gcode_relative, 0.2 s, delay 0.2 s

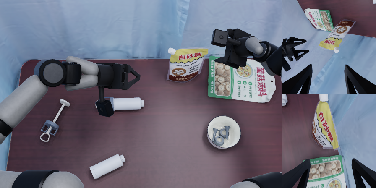R 557 -226 251, 34 50 -79, 94 -21 27, 63. L 430 55 321, 29 -68 -67, 36 73 -58, 47. Camera 20 24 1166, 39 0 -92, 0 -100 0

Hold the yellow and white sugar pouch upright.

T1 G91 G1 X-1.1 Y0.6 Z0.5 A0.0 B0.0 C0.0 S64.4
T2 G91 G1 X-0.4 Y2.1 Z-1.5 A-0.1 B0.1 C0.3 S46.8
